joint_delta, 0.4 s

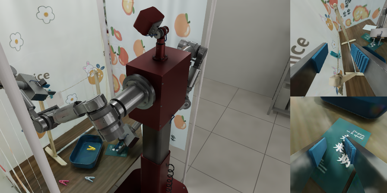R joints 98 -112 50 43 14 -23 146, 265 45 19, 31 62 -72, 89 -46 0, 36. L joints -146 -79 97 -71 -67 99 84, 541 228 493, 17 -79 -59, -90 12 -41, 46. Camera -437 756 1142, 46 -68 -58, -83 -56 0

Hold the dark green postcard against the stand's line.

R504504464498538487469501 L500500500500500500500501
